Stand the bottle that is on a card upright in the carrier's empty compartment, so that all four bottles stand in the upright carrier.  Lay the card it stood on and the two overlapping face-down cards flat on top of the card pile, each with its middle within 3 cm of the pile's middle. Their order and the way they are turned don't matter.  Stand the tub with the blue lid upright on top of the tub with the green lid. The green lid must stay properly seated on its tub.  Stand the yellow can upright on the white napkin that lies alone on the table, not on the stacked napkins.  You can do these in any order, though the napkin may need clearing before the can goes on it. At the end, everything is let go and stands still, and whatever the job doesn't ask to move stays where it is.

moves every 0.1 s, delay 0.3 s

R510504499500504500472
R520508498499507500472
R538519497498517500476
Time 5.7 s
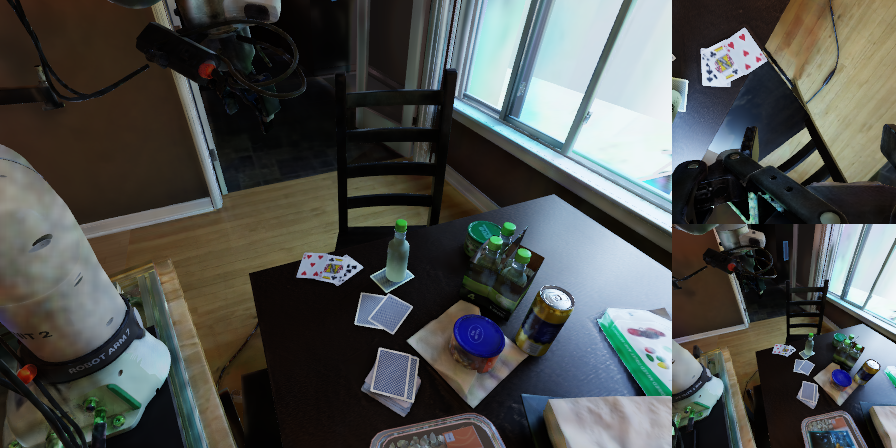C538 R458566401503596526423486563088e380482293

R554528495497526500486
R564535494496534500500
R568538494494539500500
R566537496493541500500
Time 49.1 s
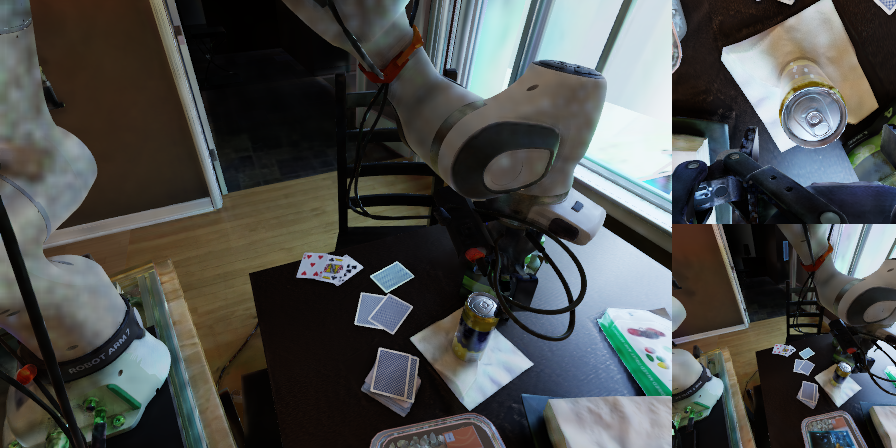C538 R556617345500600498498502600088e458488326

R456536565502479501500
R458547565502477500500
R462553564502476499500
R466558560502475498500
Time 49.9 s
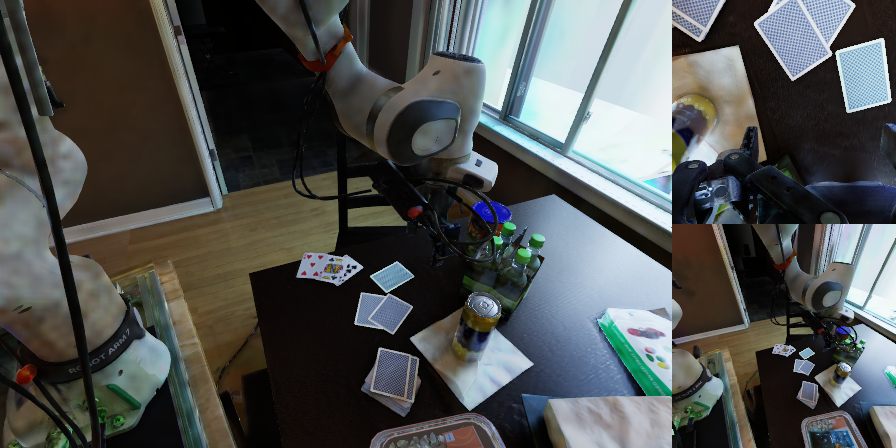C538 R535625378498600498465501594088e455486335

R493553527502489499500
R501544518502493498500
R506537512502495498500
R509528508502497498500
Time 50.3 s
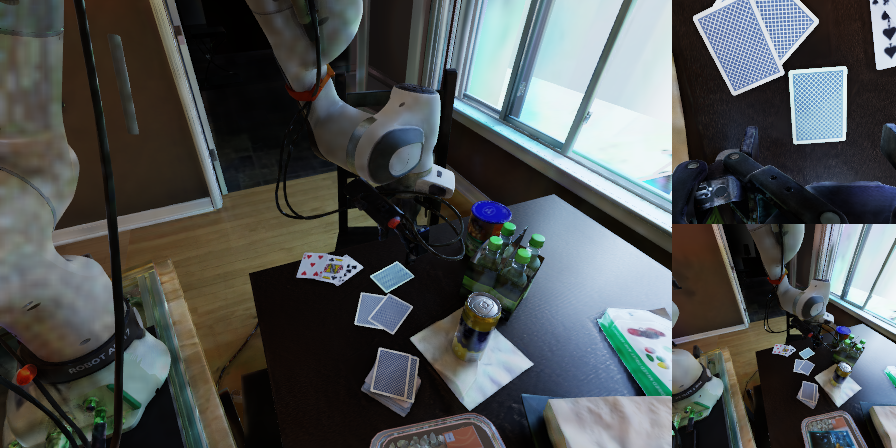C538 R525639391498600498449501586088e460492341

R509521506502498498500
R509516506502498498500
R508514505502498497500
R507514505501498498500
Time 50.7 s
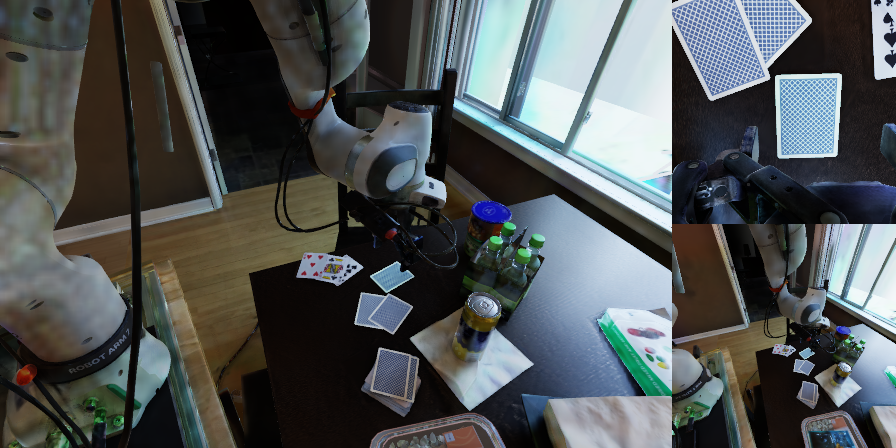C538 R524646393497600498446500584088e464496343

R506514505501498498500
R504513504
R503510504
R502506502
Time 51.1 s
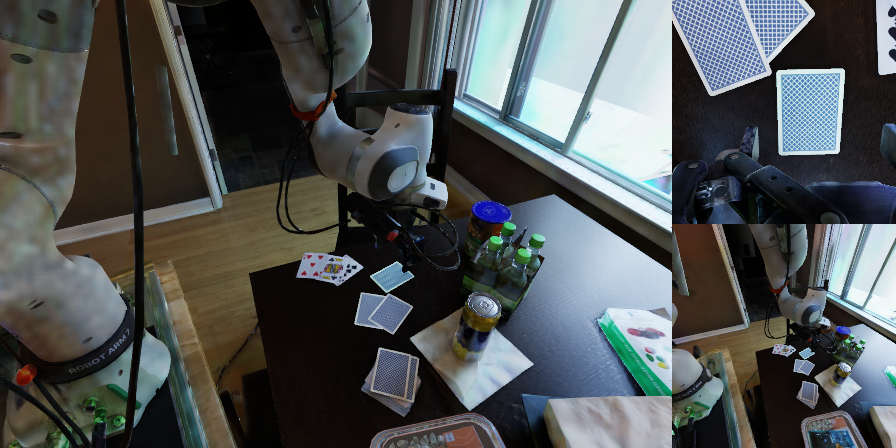C538 R525647393499600499445500584088e465497343

R502501501
R501498500
R500497499
R499497499
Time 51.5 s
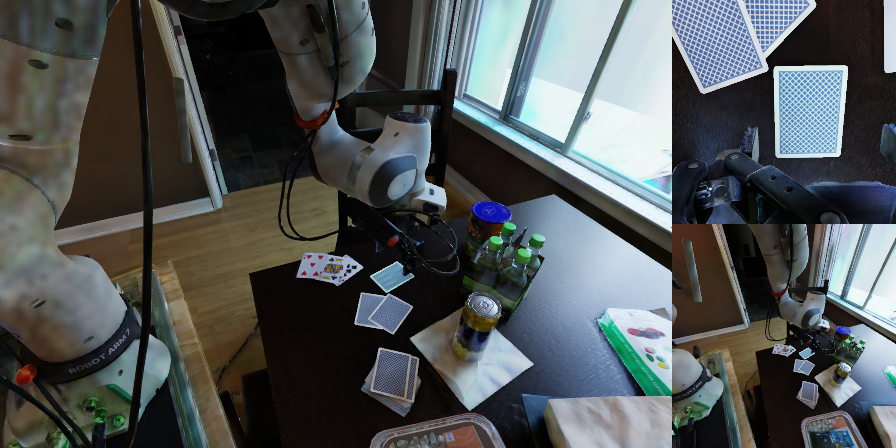C538 R526650395499600499445500583088e466499345

R498497498
R498497498
R498497498
R498497498
R498498498
R498498498
R498506498500500500487
R498516498500500500486
R498524498500500500489
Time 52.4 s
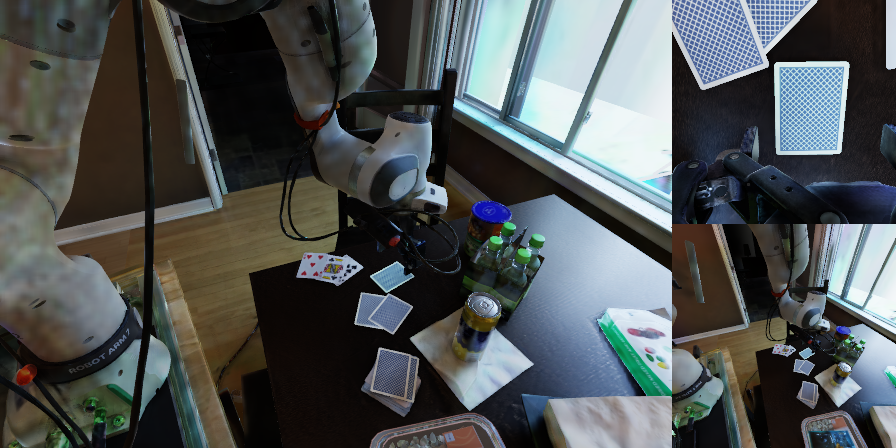C538 R527650395500600500444500583088e467500345

R498532500
R499532502
R500529504
R503524505
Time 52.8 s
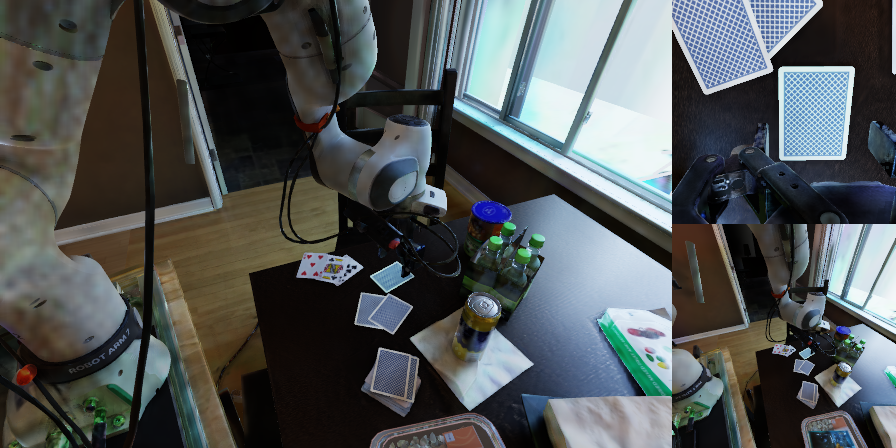C538 R526652394500600499444501583074e467500345

R505519506
R506515506
R505512506
R505510506
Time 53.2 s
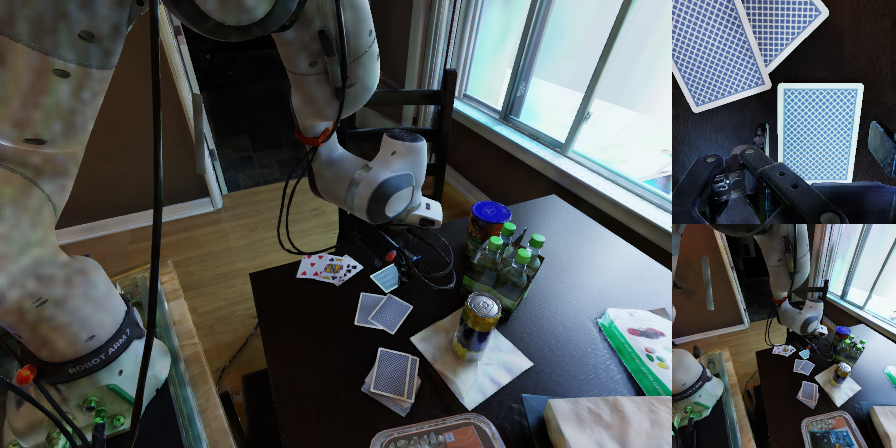C538 R525658393499600499443500582074e469504347

R504509505
R504509505
R504509505
R504509504
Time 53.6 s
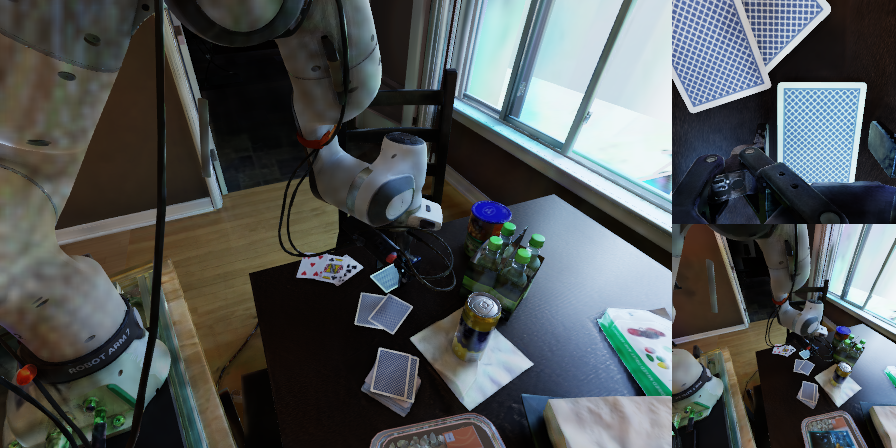C538 R525659393499600499443500582074e470505348

R503507503
R502504502
hold
hold
hold
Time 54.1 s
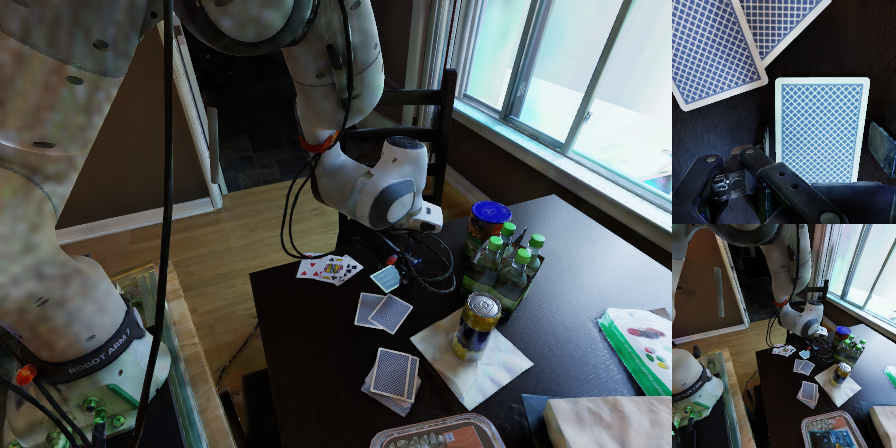C538 R526661394500600500444500583074e471507348

hold
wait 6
R499499499500500500460
R499499499500500500460
R498500500500500500460
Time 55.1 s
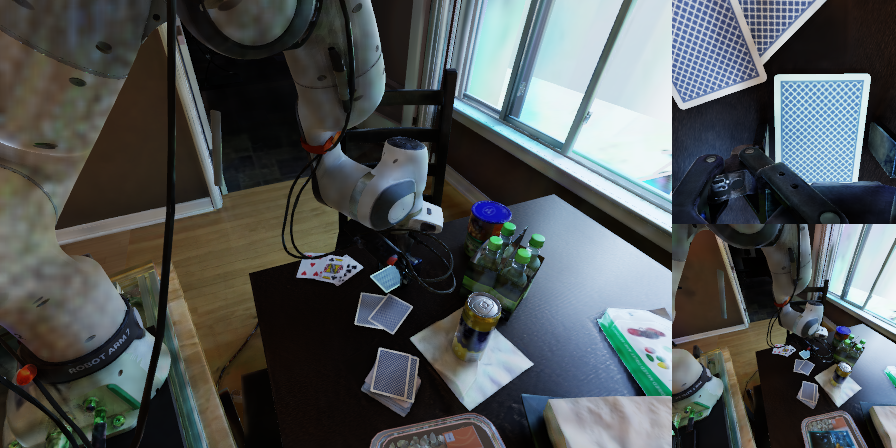C538 R526662395500600500444500583074e471507348

R496502499500500501460
R496503498500500501460
R496503498500500501460
R496503498500500501460
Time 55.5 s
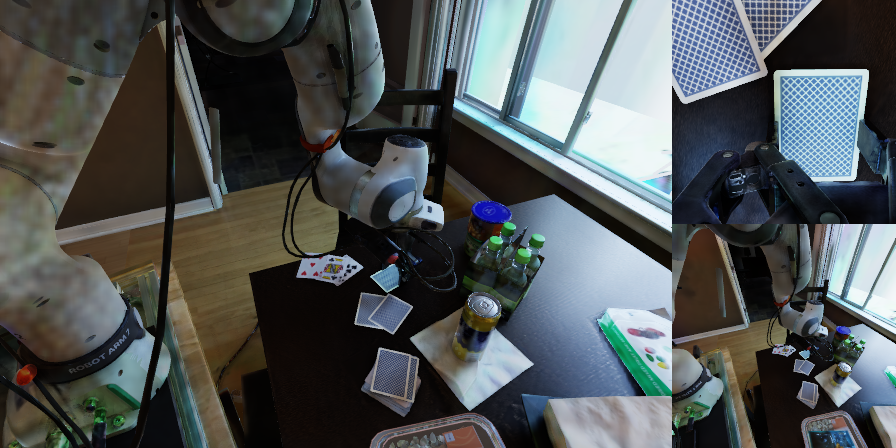C538 R527661395500600500444500583059e471507348

R496503498
R496503498
R496503498
R496502498
R496493498
R496484498
R495469497
R496454496
R491448484
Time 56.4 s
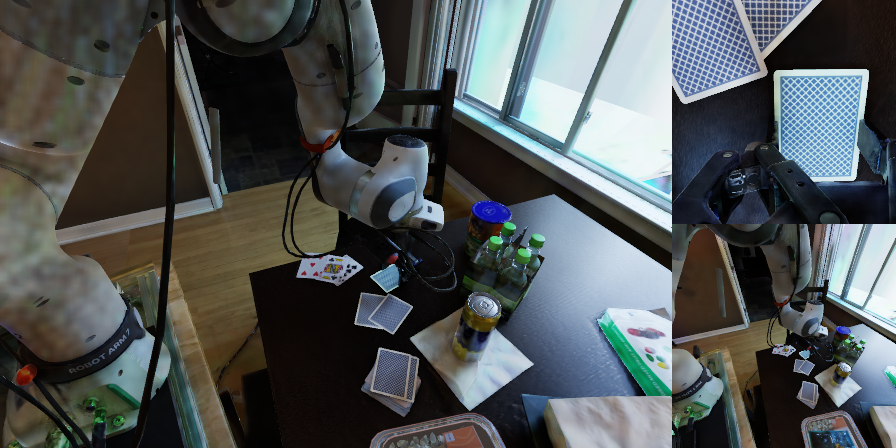C538 R527661395500600500444500583059e471506348

R484446471500499501490
R473457450500497501490
R464467435500496501490
R465476424501495501490
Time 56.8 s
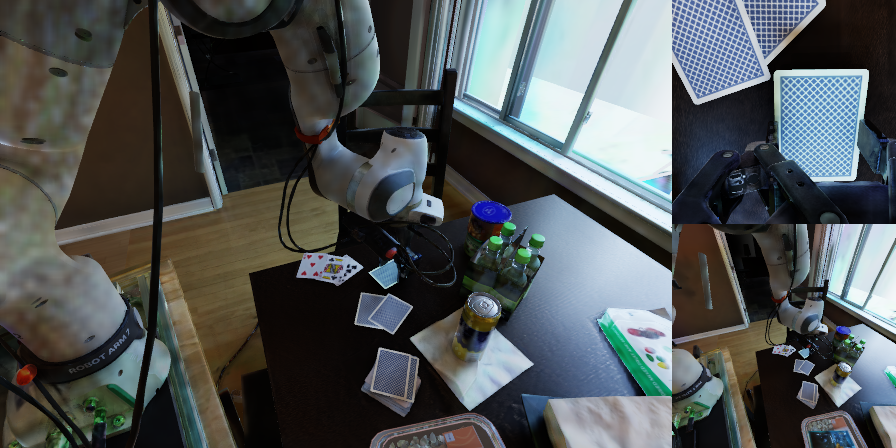C538 R525655393500600500445500583059e468502346

R469480420502494499490
R483482417502494498490
R494482416502494497490
R507484419501494497490
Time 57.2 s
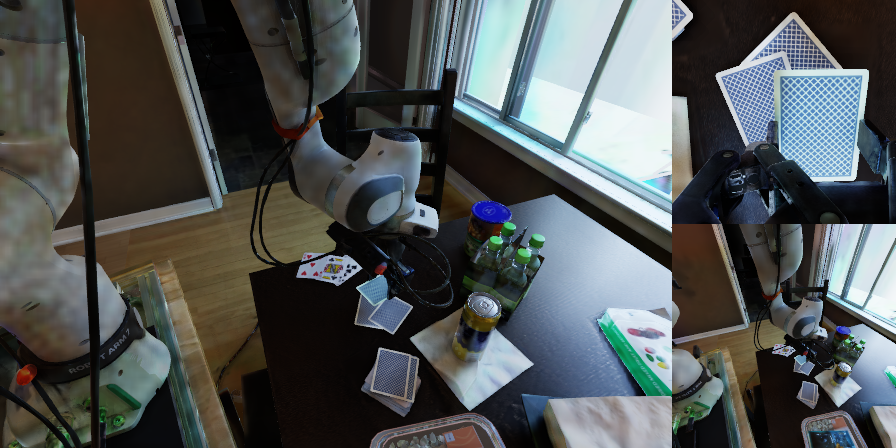C538 R516650374498600498442500582059e462493337

R516486422501494497490
R520494436501494497490
R521503448501495496490
R518512469501496496490
